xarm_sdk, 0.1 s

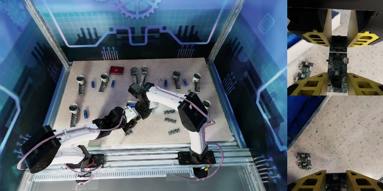R 240 -7 70, -9 14 -99, -85 -53 1, 24. L 209 40 74, 43 -61 -67, -82 -58 0, 25. Camera -147 -8 901, 54 -2 -84, -3 -100 0
right.set_servo_cartesian([239.6, -6.9, 70.2, 179.7, 9.6, -57.8])
right.set_gripper_position(213)
left.set_servo_cartesian([209.2, 39.9, 74.5, 179.7, -48.1, -54.5])
left.set_gripper_position(218)

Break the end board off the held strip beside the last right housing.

right.set_servo_cartesian([247.2, -20.7, 75.1, 180.2, -2.3, -58.1])
right.set_gripper_position(123)
left.set_gripper_position(123)
